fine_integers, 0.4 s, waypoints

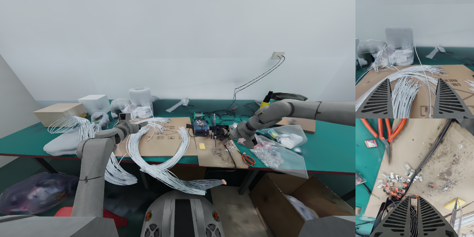R 428 -311 53, 43 24 -87, -48 88 0, 16. L 499 318 180, 94 1 -35, 1 -100 0, 118. Base. Camera -118 23 573, 86 1 -50, 0 -100 -1
42850,-31063,5325,-6589,25546,1758,1576,49913,31781,18011,-25728,-61,-17931,11844,0,0,0

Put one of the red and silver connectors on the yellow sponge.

37094,-25128,11194,-3087,26055,817,932,49917,31784,17998,-25720,-62,-17925,11843,-1,-2,0
